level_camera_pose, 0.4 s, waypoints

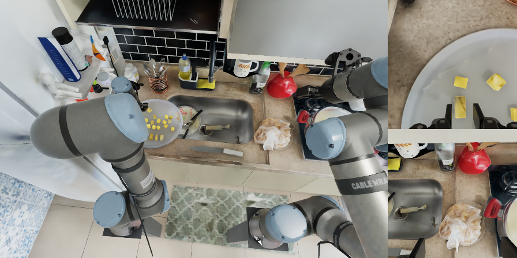R 407 539 447, 3 87 50, 100 2 -8, 88. L -295 914 644, -2 97 25, 99 0 11, 29. Camera 970, 1 86 51, 100 -1 0
R602635362503587550600502492088 L426728411498597525599500511029

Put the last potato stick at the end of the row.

R602635362503587550600501492088 L426736411497597525599500512028
